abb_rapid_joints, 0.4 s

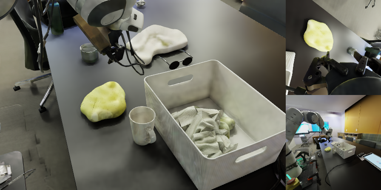R joints 13 36 29 -98 16 139 1, 510 509 211, -16 46 -87, -35 80 49, 89. Camera 329 -349 695, 28 74 -61, 93 -36 0
MoveAbsJ [13.1,36.5,29.5,-97.8,15.9,138.9,1.4], vmax, fine, tool0;
g_MoveTo 88.7;

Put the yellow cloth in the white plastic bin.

MoveAbsJ [12.2,33.3,29.5,-102.2,16.3,140.3,0.8], vmax, fine, tool0;
g_MoveTo 89.0;
